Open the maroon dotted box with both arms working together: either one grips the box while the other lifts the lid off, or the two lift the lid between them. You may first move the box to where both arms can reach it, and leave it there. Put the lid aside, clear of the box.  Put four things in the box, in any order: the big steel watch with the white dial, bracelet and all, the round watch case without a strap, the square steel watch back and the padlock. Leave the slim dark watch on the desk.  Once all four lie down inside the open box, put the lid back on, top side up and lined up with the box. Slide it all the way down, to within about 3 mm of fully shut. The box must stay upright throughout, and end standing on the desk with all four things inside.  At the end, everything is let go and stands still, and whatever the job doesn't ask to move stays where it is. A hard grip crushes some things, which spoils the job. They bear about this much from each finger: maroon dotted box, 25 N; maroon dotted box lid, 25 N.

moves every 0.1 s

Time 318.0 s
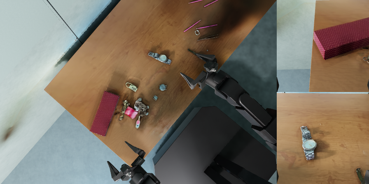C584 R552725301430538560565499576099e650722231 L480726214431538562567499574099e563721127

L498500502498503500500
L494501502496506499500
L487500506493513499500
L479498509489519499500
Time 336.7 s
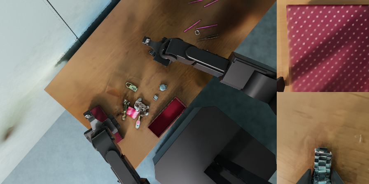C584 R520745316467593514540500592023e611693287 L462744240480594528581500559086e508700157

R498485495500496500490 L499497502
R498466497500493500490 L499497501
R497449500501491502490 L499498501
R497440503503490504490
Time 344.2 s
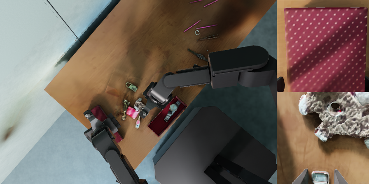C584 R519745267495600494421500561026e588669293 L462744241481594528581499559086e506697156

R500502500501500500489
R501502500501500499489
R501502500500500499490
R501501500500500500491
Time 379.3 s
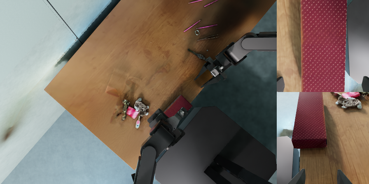C584 R561727281435550443434500575036e650655309 L530726243524594525572500431086e490676159

L499487496
L503492500
L501495501e497495500
L500495501e497495500
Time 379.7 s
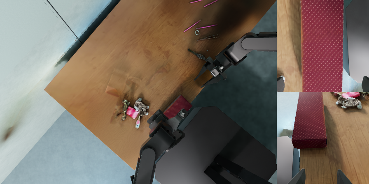C584 R561727281435550443434500575036e650655309 L530724243525593526572500430086e489675158

L500496500
L502498498
L502499499
hold
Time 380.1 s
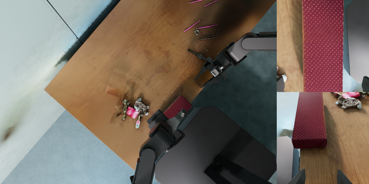C584 R561727281435550443434500575036e650655309 L530723243525593526571501430086e489674158

hold
hold
hold
hold
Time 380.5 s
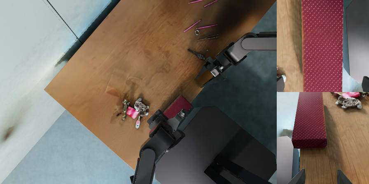C584 R561727281435550443434500575036e650655309 L530723243525593526571500430086e489674158

hold
hold
hold
hold
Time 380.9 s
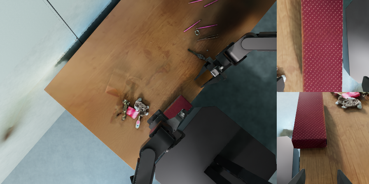C584 R561727281435550443434500575036e650655309 L530723243525593526571500430086e489674158

hold
hold
hold
hold
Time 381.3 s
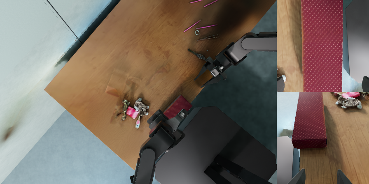C584 R561727281435550443434500575036e650655309 L530723243525593526571500430086e489674158

done
